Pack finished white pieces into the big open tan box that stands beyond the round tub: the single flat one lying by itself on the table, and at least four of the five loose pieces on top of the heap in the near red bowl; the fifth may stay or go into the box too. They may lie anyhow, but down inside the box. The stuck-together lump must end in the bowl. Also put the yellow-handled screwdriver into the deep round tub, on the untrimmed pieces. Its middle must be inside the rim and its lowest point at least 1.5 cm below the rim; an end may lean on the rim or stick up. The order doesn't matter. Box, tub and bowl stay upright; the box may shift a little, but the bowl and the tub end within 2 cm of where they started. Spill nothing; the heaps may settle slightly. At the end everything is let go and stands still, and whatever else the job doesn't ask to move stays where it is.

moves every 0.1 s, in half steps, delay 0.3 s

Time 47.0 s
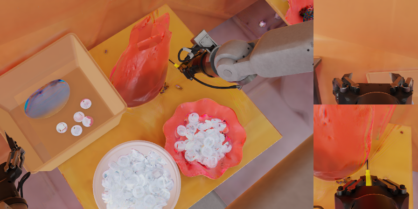C570 R516773378463586535565497576011e607644334 L402716303451524584586499551088e481711162

R513484464499500502490
R527470422496498505490
R538456388494496504490
R538452364491494505490
R525446358491492507490
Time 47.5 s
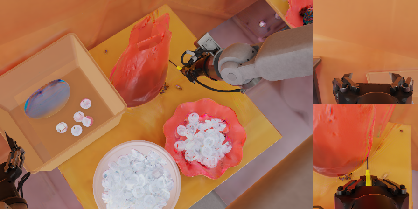C570 R518770373462586535565498576011e611642332 L402716303451524584586499551088e481711162

R512446357488492508490e562472448
R497444357487492510490e550476454
R458450371487492510490
R426456385484490511490
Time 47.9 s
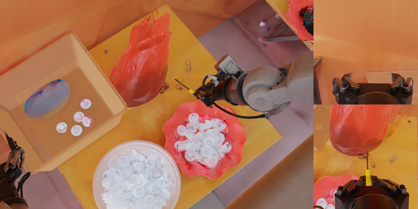C570 R526760349458586529562504578011e625635323 L402716303451524584586499551088e481711162

R391468404488490512490
R379480421492494508490
R389500404490492509490
R411516389491492511490e435590524
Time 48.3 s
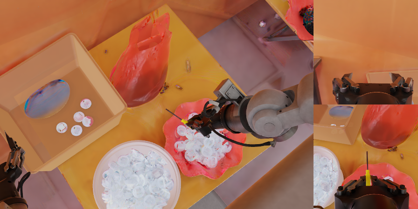C570 R516751324451585519557515581011e627636321 L402716303451524584586499551088e481711162

R448544388491494507490e449596506
R465558395491496505490
R477556438
R480546470
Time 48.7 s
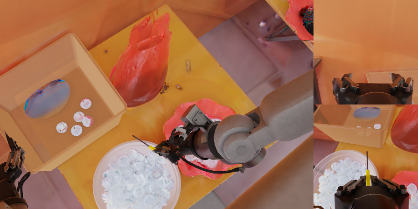C570 R495753305444582511552523582011e612651329 L402716303451524584586499551088e481711162

R488524497500500500516
R498510499500500500516
R502502501500500500513
hold
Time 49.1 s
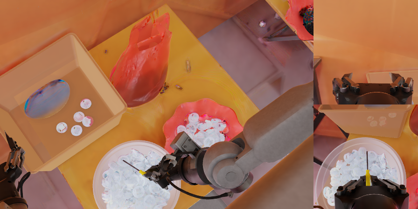C570 R490762293443582508550527582011e604663330 L402716303451524584586499551088e481711162

hold
hold
hold
hold
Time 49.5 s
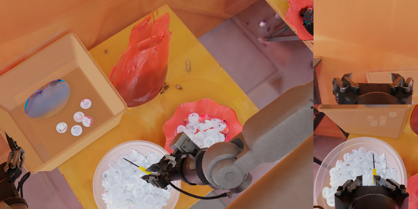C570 R490762293443582508550527582025e604663330 L402716303451524584586499551088e481711162

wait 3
R507492499
R514482497
R527458494
R535442494
R527450492
R517464492
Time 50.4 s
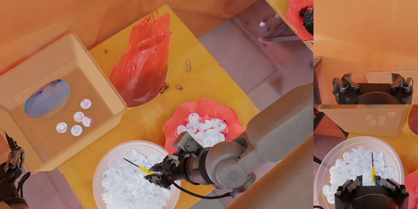C570 R493760293443582508550527582025e606661329 L402716303451524584586499551088e481711162

R508482497
R501492498
R496496498
R498498499
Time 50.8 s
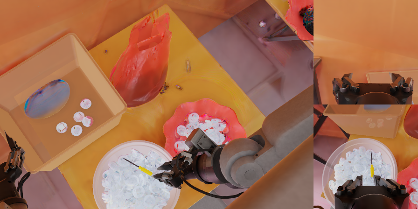C570 R498752292443582508550527582025e613655328 L402716303451524584586499551088e481711162

hold
hold
hold
hold
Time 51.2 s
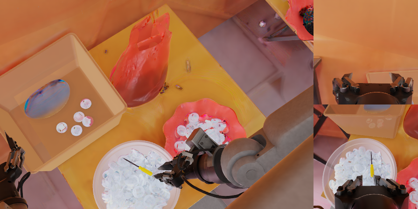C570 R498752292443582508550527582025e613654328 L402716303451524584586499551088e481711162

hold
hold
hold
hold
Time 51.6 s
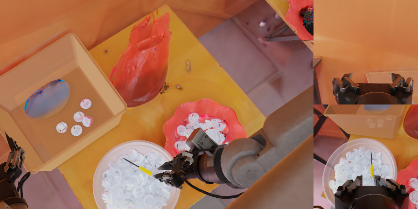C570 R498752292443582508550527582025e613654328 L402716303451524584586499551088e481711162

hold
hold
hold
hold
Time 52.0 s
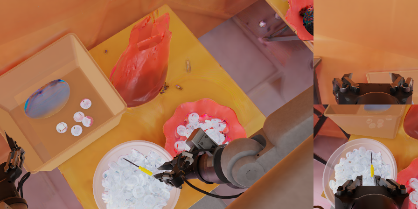C570 R498752292443582508550527582025e613654328 L402716303451524584586499551088e481711162

done
